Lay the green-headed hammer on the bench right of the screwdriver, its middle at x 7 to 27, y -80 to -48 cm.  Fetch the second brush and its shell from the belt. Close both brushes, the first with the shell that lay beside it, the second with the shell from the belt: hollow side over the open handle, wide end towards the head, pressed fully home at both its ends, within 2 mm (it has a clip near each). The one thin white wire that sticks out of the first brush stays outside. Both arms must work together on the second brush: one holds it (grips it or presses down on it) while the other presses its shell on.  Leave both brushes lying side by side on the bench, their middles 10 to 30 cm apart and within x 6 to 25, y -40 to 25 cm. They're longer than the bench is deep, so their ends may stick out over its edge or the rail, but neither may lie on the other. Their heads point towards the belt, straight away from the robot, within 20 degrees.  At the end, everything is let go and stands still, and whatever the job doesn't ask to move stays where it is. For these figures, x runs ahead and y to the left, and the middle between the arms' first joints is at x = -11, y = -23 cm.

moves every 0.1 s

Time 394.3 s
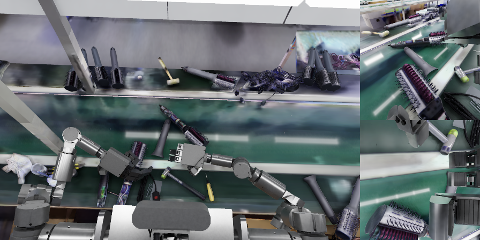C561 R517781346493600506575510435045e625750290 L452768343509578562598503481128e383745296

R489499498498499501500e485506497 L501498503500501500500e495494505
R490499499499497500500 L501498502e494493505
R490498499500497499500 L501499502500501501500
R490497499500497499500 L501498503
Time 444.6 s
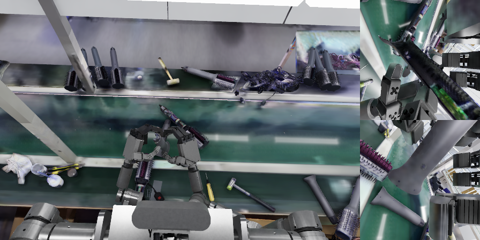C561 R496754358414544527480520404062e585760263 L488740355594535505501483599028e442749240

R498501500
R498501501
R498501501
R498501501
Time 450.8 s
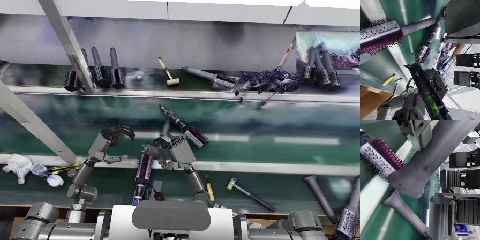C561 R488757350422560514501525403030e589761262 L453743348588543480525494597066e398760241

R497502495501497497500 L492506497499503502500
R497502495501497497500 L492507497499504502500
R496502494502497496500 L490508496498504502500
R496502494502497496500 L489508496498504503500e488499503
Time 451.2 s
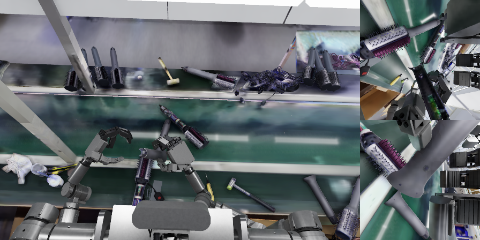C561 R487758348424564512507526404030e591762262 L449745347585545474530497595066e391759243

R496502494501496495500e500500496 L489508496499505503500e489499505
R496502494501496495500e500500496 L489508496499505503500
R496503494501497495500 L489507495498504502500
R496502495501498497500 L492506496498503502500
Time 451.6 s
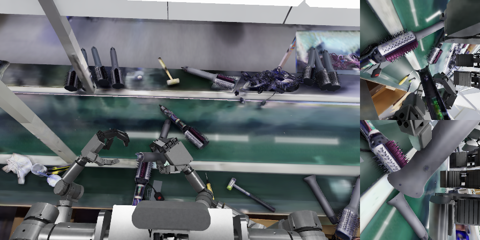C561 R485759345428569509514527405030e591762262 L444749345582548468536501593066e386758245

R496502495501497497500 L492506497499504502500
R496502494502496496500 L490508496499505502500
R496502494502496495500 L489508496498504502500e492498506
R496503494502497495500 L490508496498504503500e493499505
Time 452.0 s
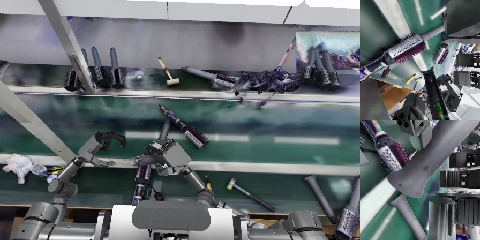C561 R483760343432573507520528406030e592762262 L440752343578549461542504591066e381757247

R496503494501497496500 L490508496498505503500
R496502494501496496500 L489507496498505502500
R497502495501497497500 L492506497499503502500
R497502495502497497500 L492506497499503502500
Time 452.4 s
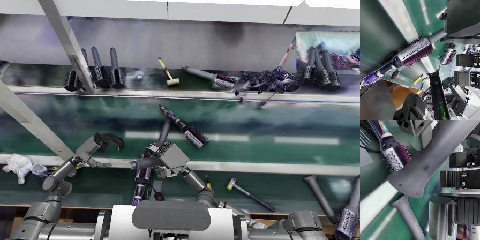C561 R482761340436577505526528408030e592762263 L436755342574551455547508588066e376756249

R496503494502497496500 L490507496498504502500
R496503494502497495500 L489507496498505502500e494498508
R496502494502496495500 L489508496498505502500e496499508
R496502494502496496500 L490508496499504503500
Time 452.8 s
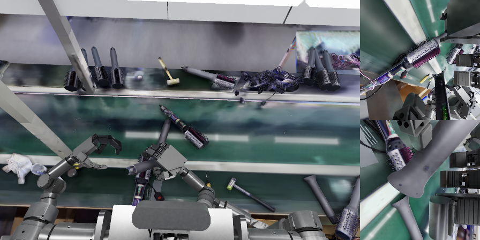C561 R480762338441581504533529410030e593762264 L431758340569551449553512584066e373755252

R496503494502496496500 L490508496499504503500
R497502495501497497500 L492506497499504502500
R496503494502496495500 L496502499
R494505491503494493500
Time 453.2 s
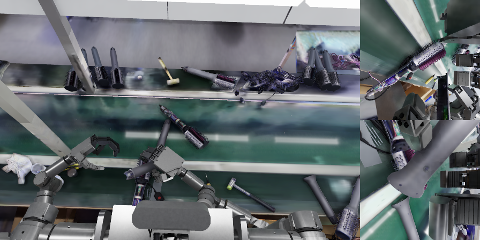C561 R478764335447585503541529413030e593762266 L428760339566553446556514582066e370753254

R493505489503493492500
R494504491503495494500
R494505491504495494500
R494505490504493492500 Le505503500
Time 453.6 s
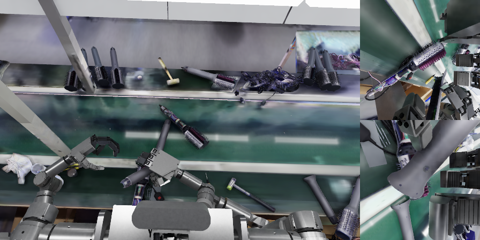C561 R475766331456590503552528419030e593761268 L428760339566552446556514582066e370753254

R493505490504492491500 Le505503500
R495503494503495495500
R496503493504495495500
R494505490506493492500
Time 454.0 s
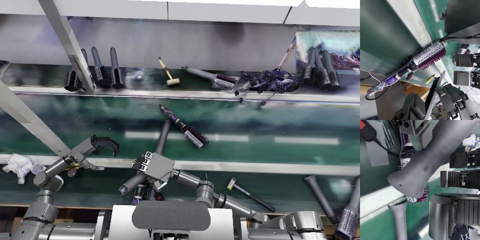C561 R473767327465593505562527426030e593760273 L428760339566552446556514582066e371754254

R494505491505493491500
R495505492506492491500
R494506490508490490500
R496504493506493492500
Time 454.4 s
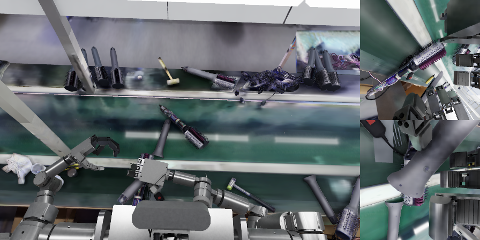C561 R470769323478597510574524437030e591757280 L428760339566553446556514582066e371754254

R495504492505493492500e490496505
R494505490507491491500
R495503491504492493500
R495504492504493494500
